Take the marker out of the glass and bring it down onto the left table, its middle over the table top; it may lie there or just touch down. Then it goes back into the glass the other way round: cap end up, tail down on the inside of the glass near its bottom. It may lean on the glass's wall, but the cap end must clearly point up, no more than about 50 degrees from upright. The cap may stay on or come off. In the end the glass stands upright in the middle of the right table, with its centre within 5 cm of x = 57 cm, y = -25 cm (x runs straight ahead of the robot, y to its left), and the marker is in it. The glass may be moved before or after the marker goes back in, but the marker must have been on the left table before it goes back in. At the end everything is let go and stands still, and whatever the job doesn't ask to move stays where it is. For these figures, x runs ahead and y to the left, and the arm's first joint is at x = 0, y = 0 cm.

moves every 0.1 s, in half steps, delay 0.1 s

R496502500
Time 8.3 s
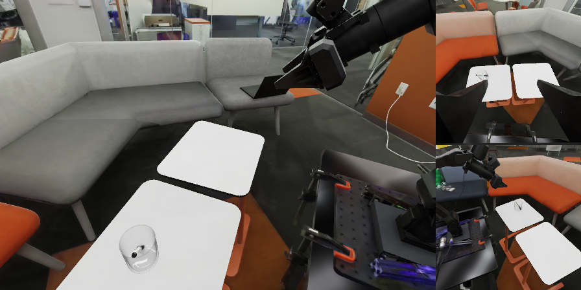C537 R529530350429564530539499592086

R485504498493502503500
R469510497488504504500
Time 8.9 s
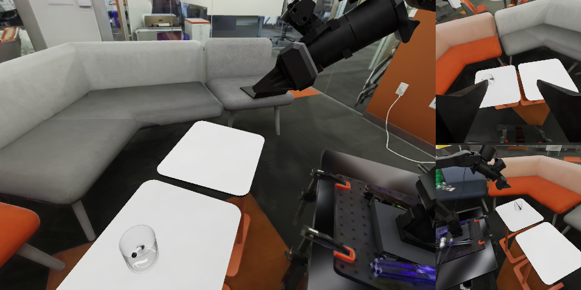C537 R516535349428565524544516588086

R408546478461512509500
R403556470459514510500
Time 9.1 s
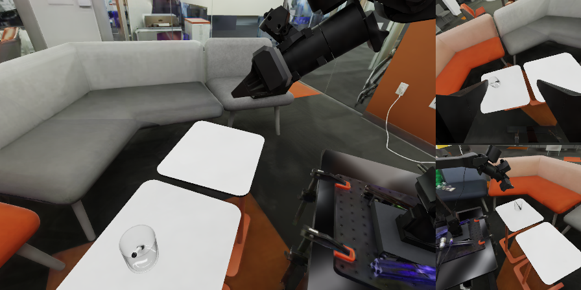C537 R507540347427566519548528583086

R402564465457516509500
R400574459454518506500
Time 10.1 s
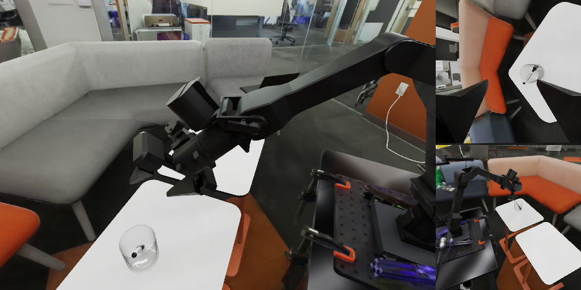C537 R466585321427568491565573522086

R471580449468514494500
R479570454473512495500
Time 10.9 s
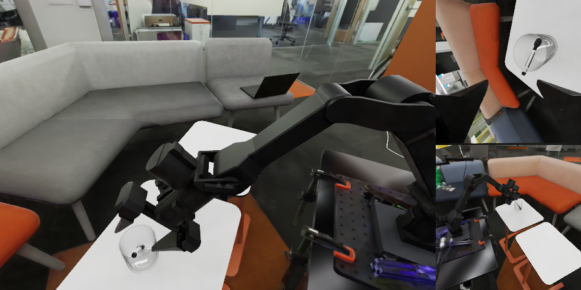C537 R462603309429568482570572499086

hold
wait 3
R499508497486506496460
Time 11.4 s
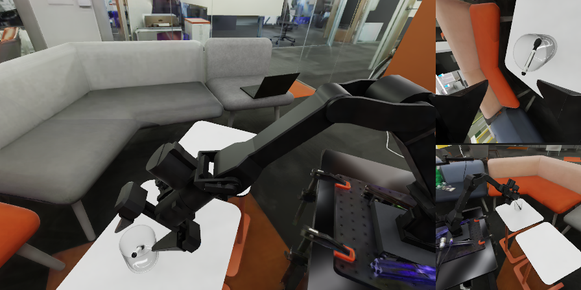C537 R462603309429568482570572499086

R498518496475512491460
R495522497469516490460
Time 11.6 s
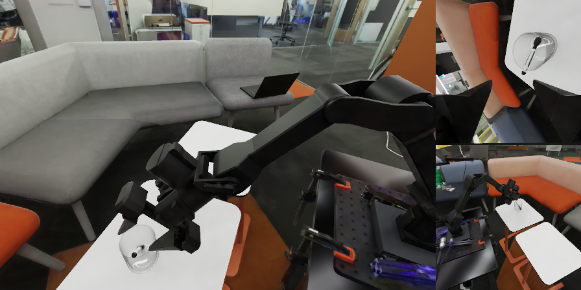C537 R461605308430568479571570490050

R498524496469514490473
R498524496469514490495
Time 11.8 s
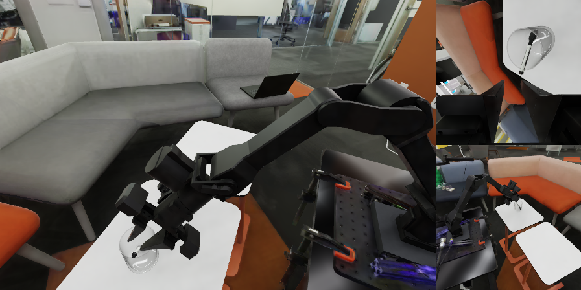C537 R461607308431568476573566479026

R497524493469514490500
R496524495469514490500
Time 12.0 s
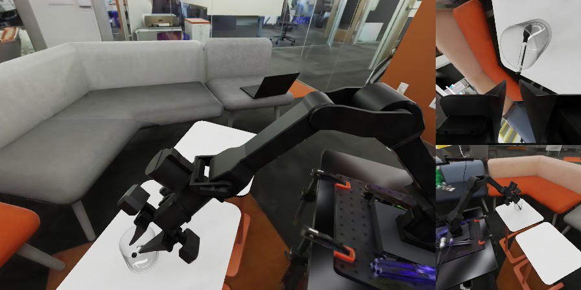C537 R461609308432568472573560468022

R496524495470514491500
R493524496475510494500
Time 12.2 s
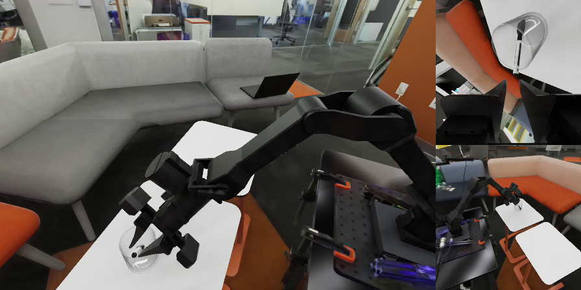C537 R461612307433567469573554458022

R490524496482508496500
R489520498490504496500
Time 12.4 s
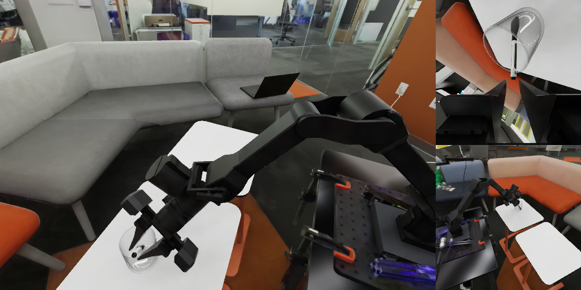C537 R460614306433566466572550453022

R488514497
R490510501
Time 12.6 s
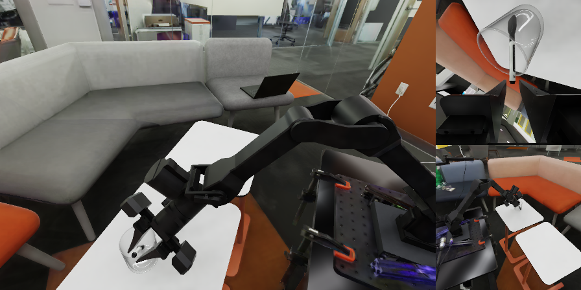C537 R459615306433566466572549451022

R493508500
R496504500500500500477
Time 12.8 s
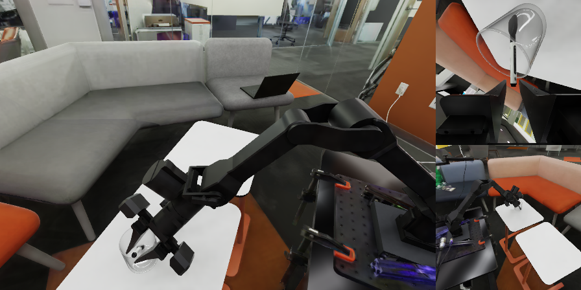C537 R458616306433566466572549451022

R500502500500500500477
R499502502500500500491
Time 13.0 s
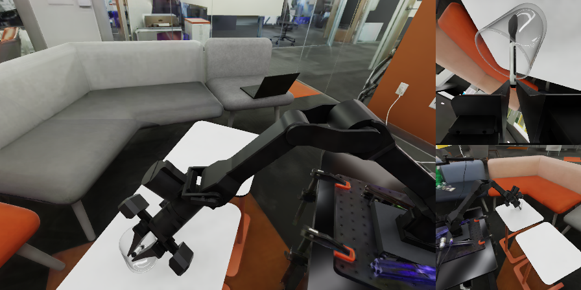C537 R458616307433566466572549451007

R500502500500500500493
R500500500500500500493
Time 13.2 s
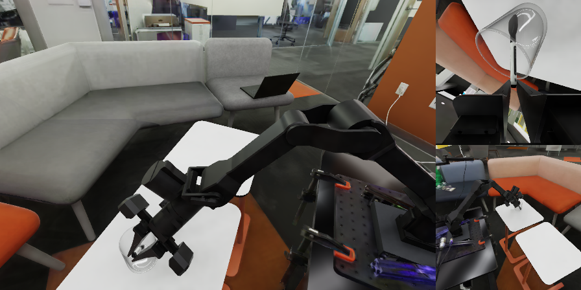C537 R458616307433566466572549451007

R500502500500500500493
R502490497
R505480496
R505472496
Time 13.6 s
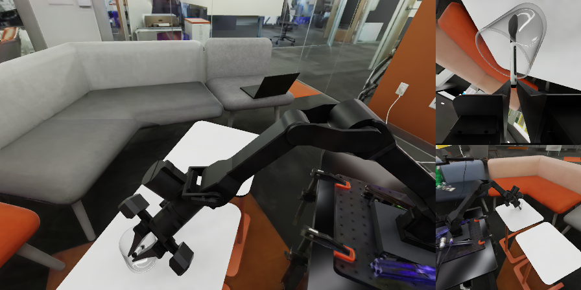C537 R458615306433566466572549451007

R505470496
R504472498
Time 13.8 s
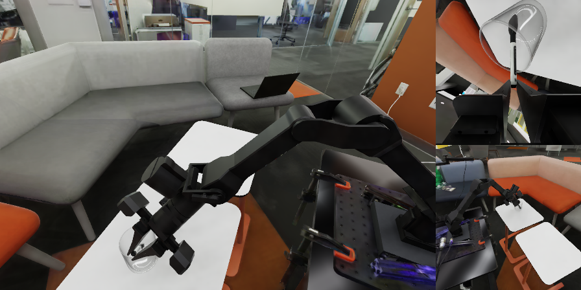C537 R459612306433566466572549451007

R505472496
R505472496
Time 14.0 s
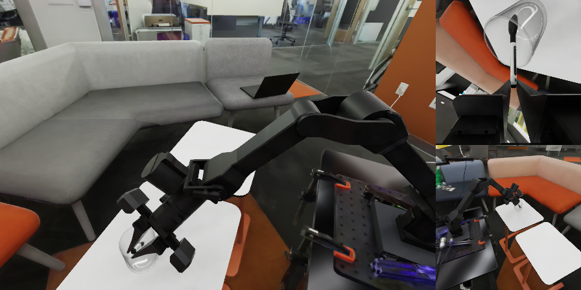C537 R459609305433566466572549451007

R504472498
R505472496
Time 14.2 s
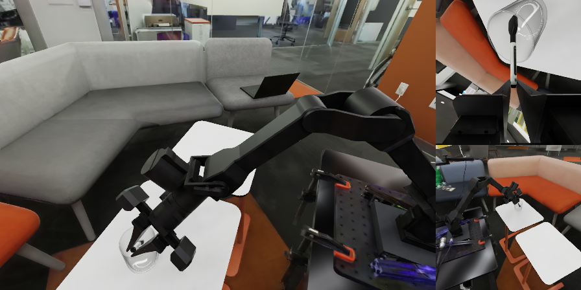C537 R459607305433566466572549452007

R504470498
R504474498
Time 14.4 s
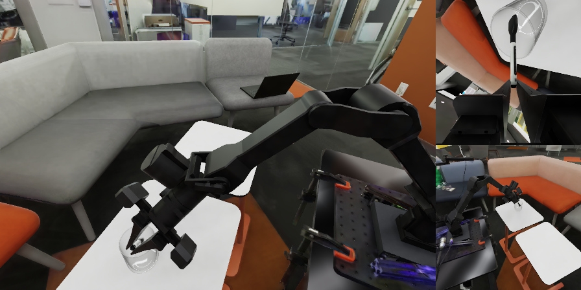C537 R460604305433566466572549452007

R505472496
R504472498
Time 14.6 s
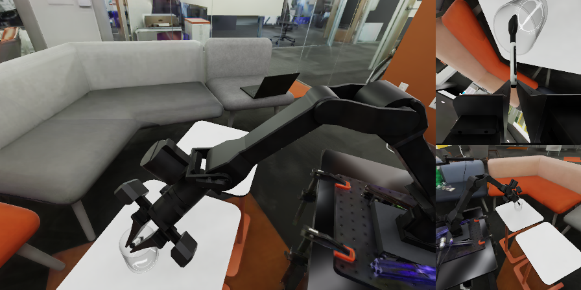C537 R460601304433566466572549452007

R504472498
R504472498
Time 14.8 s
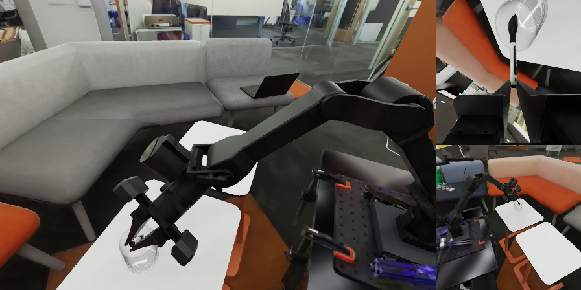C537 R461599304433566466573549452007

R507474500503500499493
R513476501508496495493
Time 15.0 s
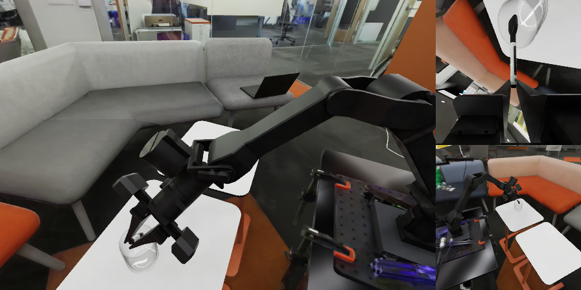C537 R461596303433566466573549452007

R515476502513494494493
R517480506517492492493
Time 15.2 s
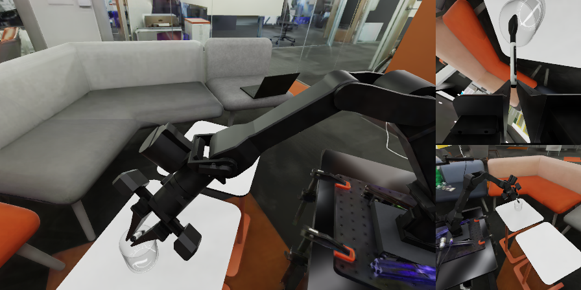C537 R463594304436569467575549455007

R521482508520492491493
R513492506511496493493
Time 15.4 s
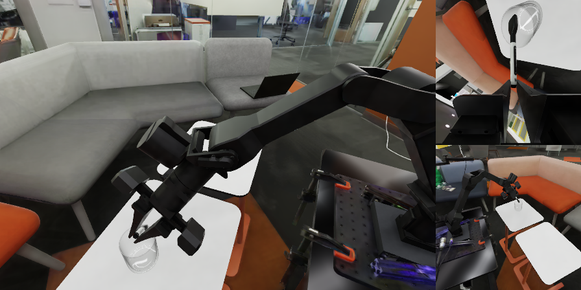C537 R465592305439573470578549461007

R502498504
hold
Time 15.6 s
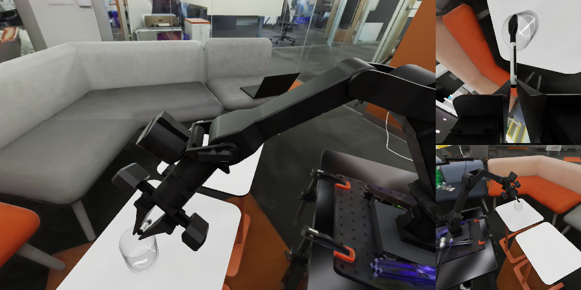C537 R465592305440574471579549462007

hold
hold
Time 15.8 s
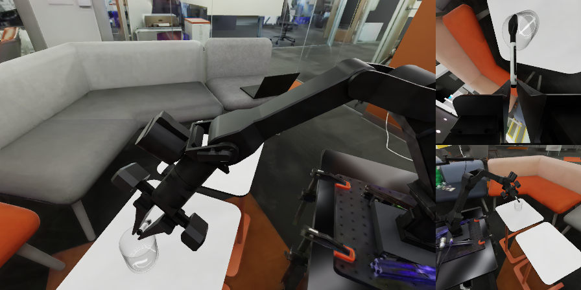C537 R465592305440574471579549463007

hold
R503508502506498499493
R511536505516496493493
R524570510533494485493
R540602515547490477493
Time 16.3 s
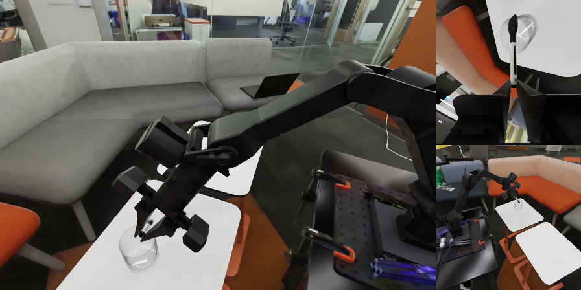C537 R467598306444580477582549469007

R554616519558484470493
R567618525566476466493
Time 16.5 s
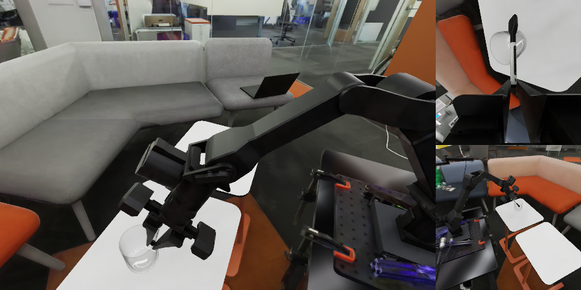C537 R473609308453588491588545484007

R577610531568470462493
R581596536566468461493
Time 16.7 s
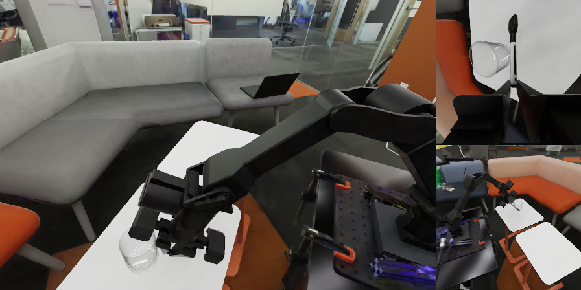C537 R481620310465593508594535504007

R577578536562466461493
R567558532554468463493
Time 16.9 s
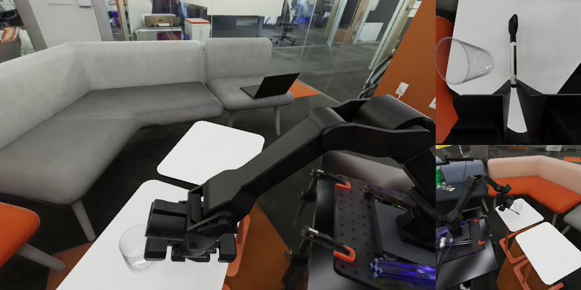C537 R489628314476594525596519521007

R552536526540474470493
R530518516525486483493
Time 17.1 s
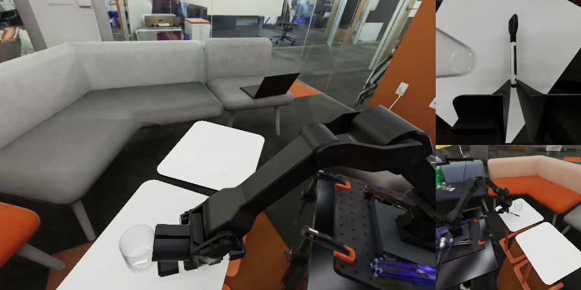C537 R495632317484592536594504533007

R512508507509494494493
hold
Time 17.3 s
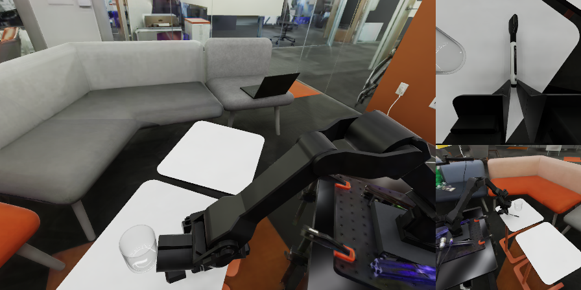C537 R496633317486591540594499535007

hold
hold
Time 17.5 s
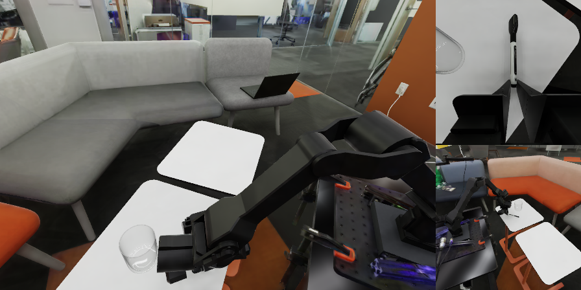C537 R496633318485591539593500535007

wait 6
R500508500
R500516500
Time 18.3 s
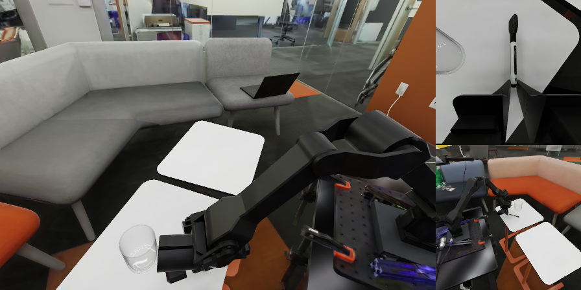C537 R496634318485591539593500535007

R500518500
R500516500
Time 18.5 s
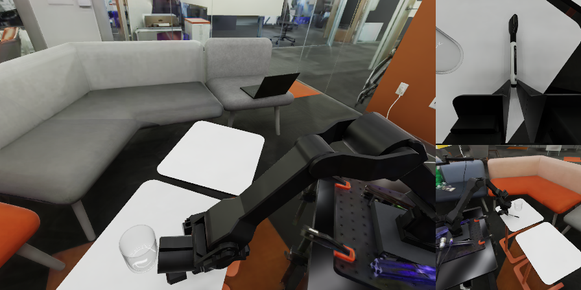C537 R496636318485591539593500536007

R498514499
R498510499
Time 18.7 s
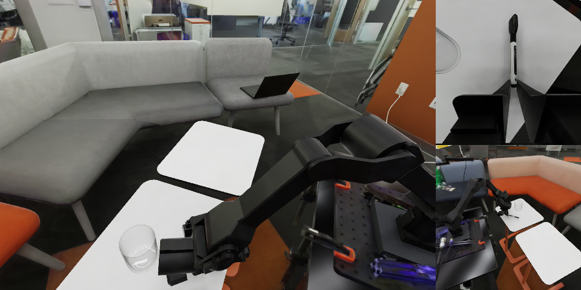C537 R496637318485591539593500536007

R498510499
R499510502
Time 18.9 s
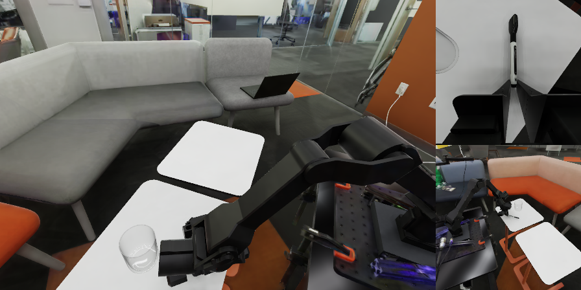C537 R496638318485591539593500536007

R500506500501500498526
R500502500500500500526
